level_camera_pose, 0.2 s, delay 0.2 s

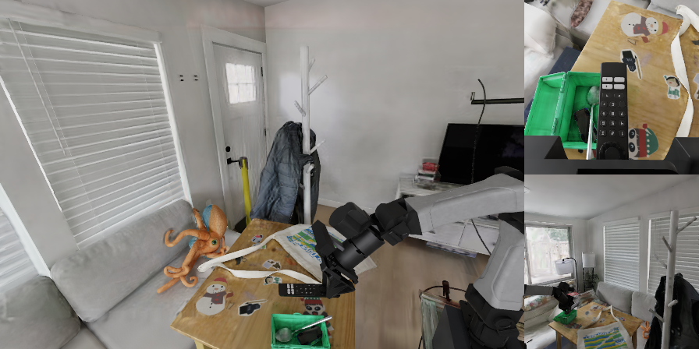R 146 488 406, -66 75 2, 3 0 100, 34. Camera 621, -2 36 93, 100 6 0
R537622351434575502503500600034

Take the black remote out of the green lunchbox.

R543643360437578504505500600023
